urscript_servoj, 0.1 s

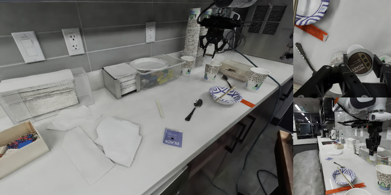R joints -12 13 -22 -106 8 120 51, 526 -329 176, 4 1 -100, 100 3 4, 44. Camera 395 498 405, 45 -70 -55, -84 -54 0
servoj([-0.2051, 0.2237, -0.3925, -1.8537, 0.1311, 2.0930, 0.8874])
rq_move(128)

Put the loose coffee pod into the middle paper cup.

servoj([-0.2530, 0.2764, -0.4083, -1.7610, 0.1184, 2.0266, 0.7955])
rq_move(158)
